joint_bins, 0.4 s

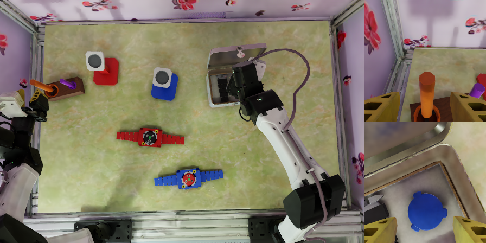R joints 18 124 98 -40 16 34, 504 -194 75, 46 -14 -88, -32 -95 -2, 50. L joints 31 106 53 34 28 9, 475 489 156, 96 2 -27, 2 -100 -1, 45. Camera 307 20 862, 9 0 -100, -2 -100 0

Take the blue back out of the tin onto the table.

129 134 133 126 130 132 136 128 128 128 128 128 128 123
